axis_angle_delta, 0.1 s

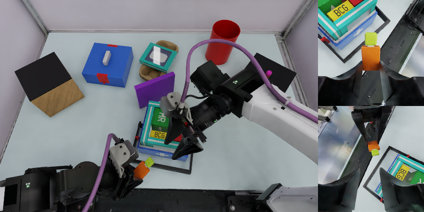R 135 -24 204, -49 78 -39, 87 41 -26, 45. L 77 72 132, 37 -74 -56, -78 -57 24, 35. Camera 0 -2 707, 45 2 -89, 2 -100 -1

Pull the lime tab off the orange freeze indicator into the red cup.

right position: -0.7 1.0 0.4; rotation: 0.58 0.12 0.81 4.4; gripper: 4.3
left position: -0.4 -2.0 1.1; rotation: -0.68 -0.39 -0.62 8.2; gripper: 0.0
